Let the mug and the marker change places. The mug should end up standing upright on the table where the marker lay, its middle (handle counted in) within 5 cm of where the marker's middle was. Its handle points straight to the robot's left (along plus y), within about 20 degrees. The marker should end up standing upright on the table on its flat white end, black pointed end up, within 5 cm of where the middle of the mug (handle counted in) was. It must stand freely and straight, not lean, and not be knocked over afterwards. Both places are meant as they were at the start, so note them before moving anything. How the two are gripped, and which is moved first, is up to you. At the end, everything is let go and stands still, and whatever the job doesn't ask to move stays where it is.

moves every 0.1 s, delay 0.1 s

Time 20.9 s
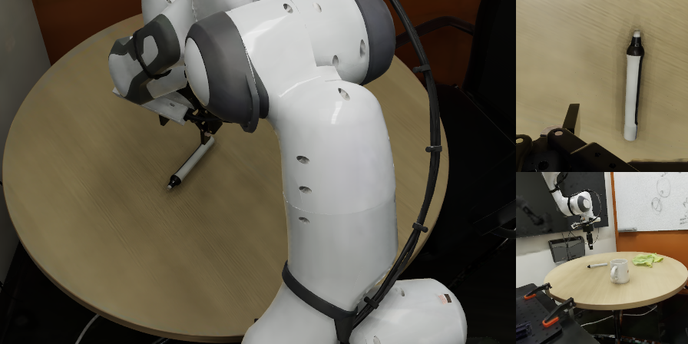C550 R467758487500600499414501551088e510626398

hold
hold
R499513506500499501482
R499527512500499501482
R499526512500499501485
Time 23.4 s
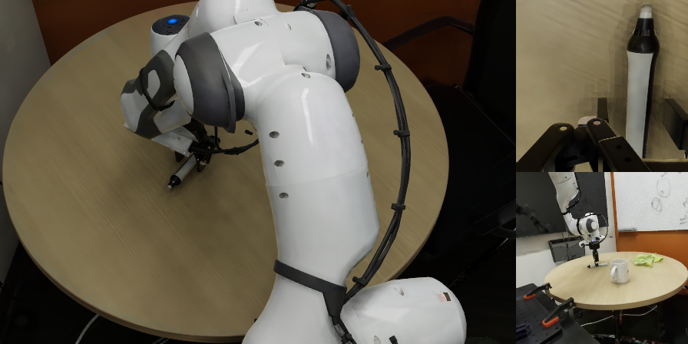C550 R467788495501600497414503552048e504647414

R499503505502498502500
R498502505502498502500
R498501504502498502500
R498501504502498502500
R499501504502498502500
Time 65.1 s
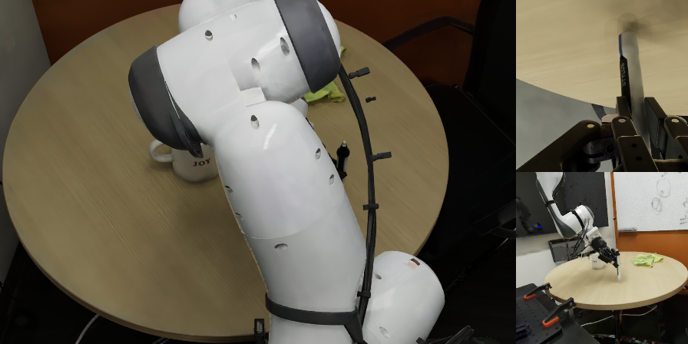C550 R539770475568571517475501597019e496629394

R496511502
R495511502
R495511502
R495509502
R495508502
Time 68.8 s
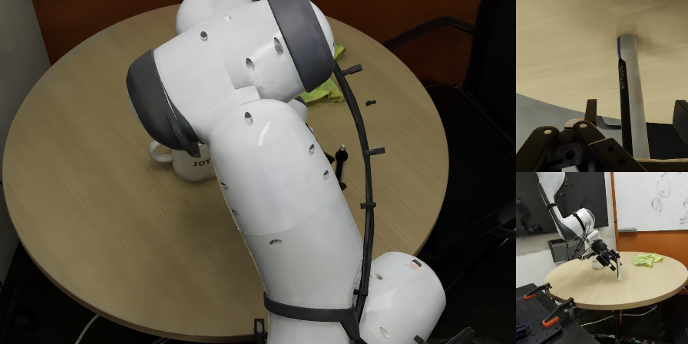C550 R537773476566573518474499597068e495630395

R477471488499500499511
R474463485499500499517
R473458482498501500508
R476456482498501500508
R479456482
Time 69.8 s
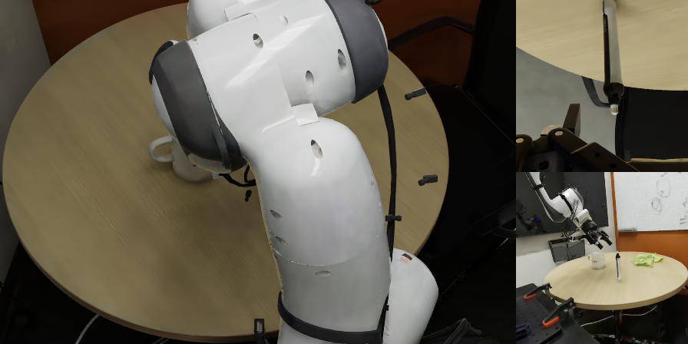C550 R525746474566572519473499596087e505616380

R498501490
R498503491
R498502492
R498501494
R498500497
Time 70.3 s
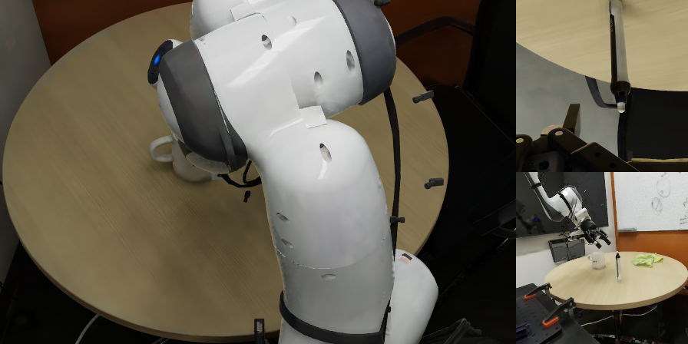C550 R524747472567572518474500597087e506616379

hold
hold
hold
hold
hold
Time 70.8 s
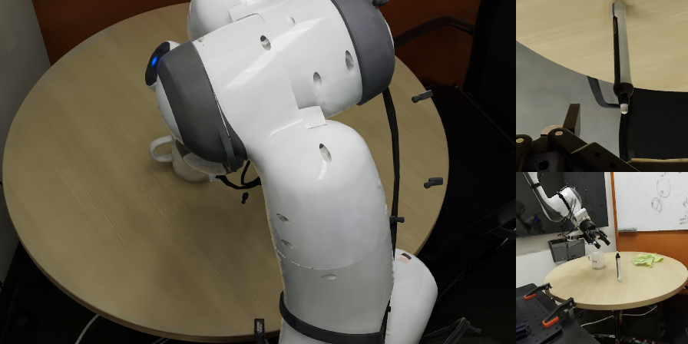C550 R524747471567572518474501597087e506616378

hold
hold
hold
hold
hold
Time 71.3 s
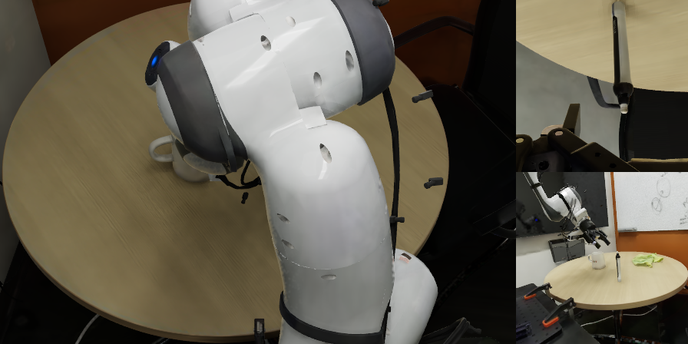C550 R524747471567572518474500597087e506616378

hold
hold
hold
hold
hold
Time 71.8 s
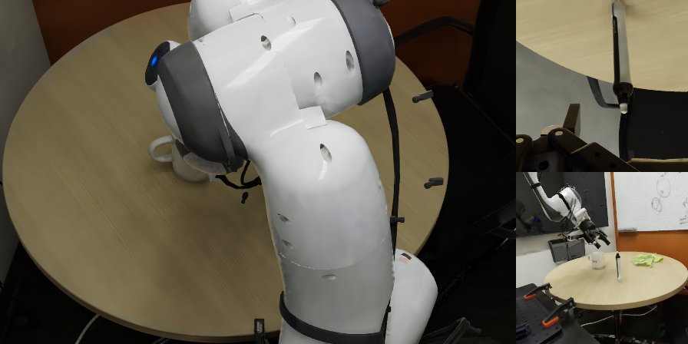C550 R524747471567572518474500597087e506616378

done
